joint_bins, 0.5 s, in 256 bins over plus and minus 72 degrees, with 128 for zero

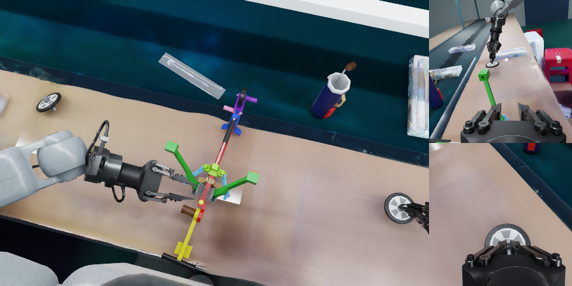R joints 2 -3 -66 82 44 0 -53, 376 -483 74, 25 45 -86, 85 -53 -2, 8. L joints 42 -9 21 -126 -37 -5 36, 260 57 221, 6 -91 -41, -99 0 -12, 31. Camera 136 -28 1060, 28 7 -96, 24 -97 0

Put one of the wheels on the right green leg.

128 116 124 156 147 135 131 0 131 127 130 127 134 124 122 89
